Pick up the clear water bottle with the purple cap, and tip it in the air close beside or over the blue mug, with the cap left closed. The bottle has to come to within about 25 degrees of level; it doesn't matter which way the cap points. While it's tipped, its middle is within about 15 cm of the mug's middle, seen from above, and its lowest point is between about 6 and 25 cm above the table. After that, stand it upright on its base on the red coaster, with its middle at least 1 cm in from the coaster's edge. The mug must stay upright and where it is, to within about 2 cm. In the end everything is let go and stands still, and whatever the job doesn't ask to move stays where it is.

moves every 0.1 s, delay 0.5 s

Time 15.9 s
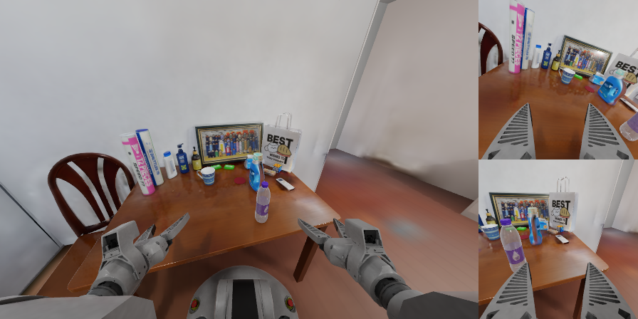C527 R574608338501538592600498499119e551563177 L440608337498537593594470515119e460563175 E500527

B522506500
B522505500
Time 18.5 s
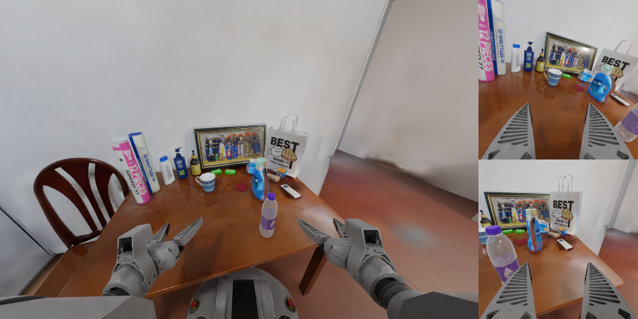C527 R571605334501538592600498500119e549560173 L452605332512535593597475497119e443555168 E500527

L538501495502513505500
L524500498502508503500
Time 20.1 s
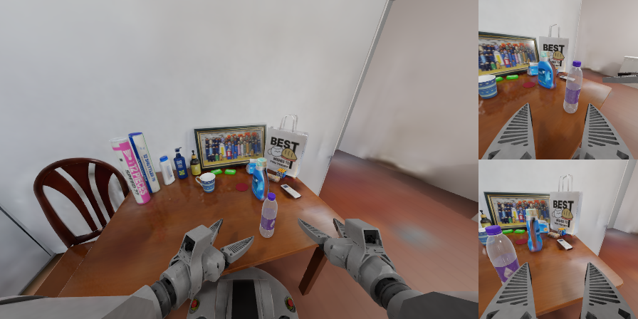C527 R571605334501538592600498500119e549560173 L499606327554533577583494445119e419567182 E500527

L511506513
L508505511
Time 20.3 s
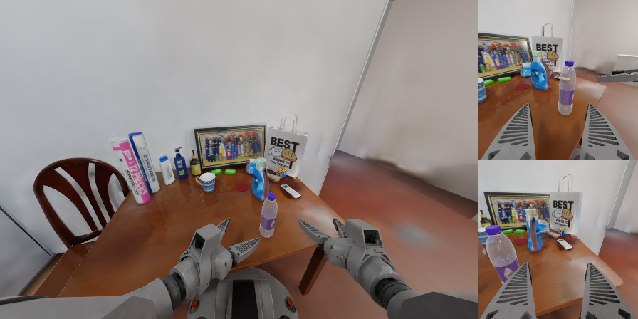C527 R571605334501538592600498500119e549560173 L508607328559534573578497438119e417573189 E500527

L506504509500500501500
L505503508
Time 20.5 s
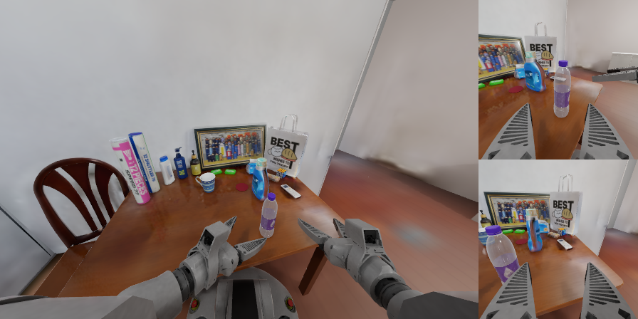C527 R571605334501538592600498500119e549560173 L511607328561534572577498436119e417577193 E500527

L504502507
L503503506500500501500
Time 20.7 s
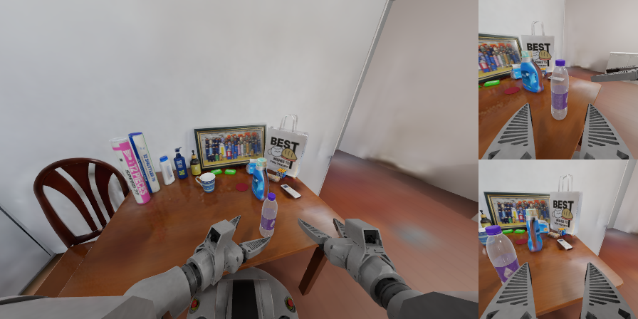C527 R571605334501538592600498500119e549560173 L515609331562534571576498435119e418581197 E500527

L503503506
L503502505
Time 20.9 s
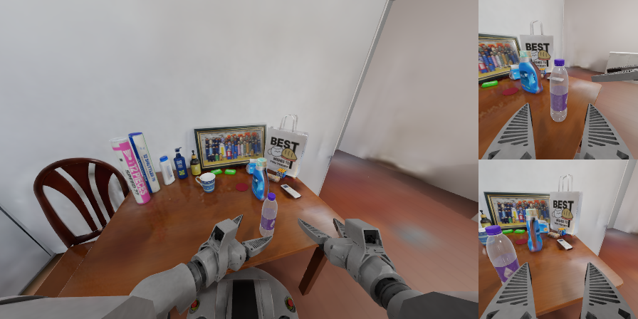C527 R571605334501538592600498500119e549560173 L516609332562534571575498434119e418583199 E500527

L503502505501501501500
L501502504
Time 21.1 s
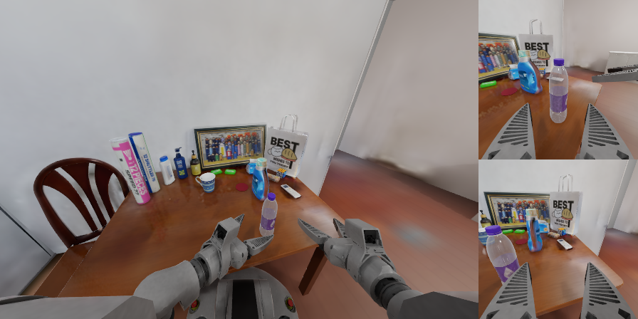C527 R571605334501538592600498500119e549560173 L517610333562534571575498434119e419584201 E500527

L500501502
hold
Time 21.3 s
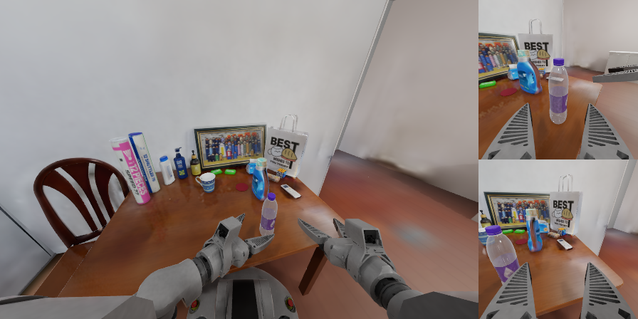C527 R571605334501538592600498500119e549560173 L519610334562534570575499434119e419586203 E500527

hold
hold
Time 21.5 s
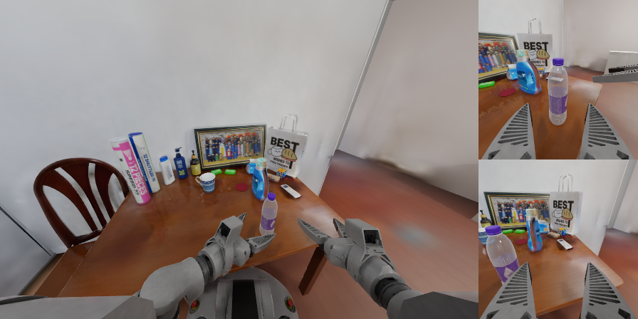C527 R571605334501538592600498500119e549560173 L519610335562534570575499434119e419587203 E500527

hold
L504502505
